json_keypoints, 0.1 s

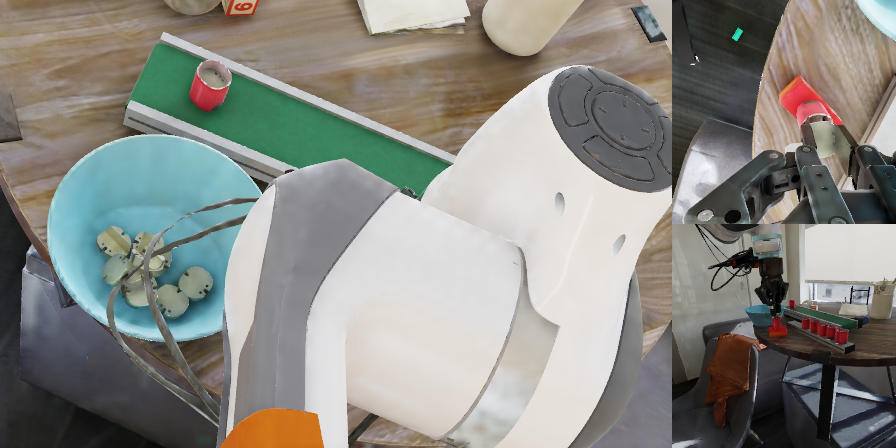R 496 -258 88, 4 -1 -100, 100 -8 4, 23. Camera 298 0 711, 40 -34 -85, -14 -94 31
{"arm": {"points": [490.6, -257.9, 207.8, 474.4, -256.7, 87.0, 516.7, -260.3, 88.8]}}

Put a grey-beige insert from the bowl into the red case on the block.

{"arm": {"points": [489.8, -257.2, 206.2, 485.0, -257.0, 85.9, 505.3, -258.6, 86.8]}}
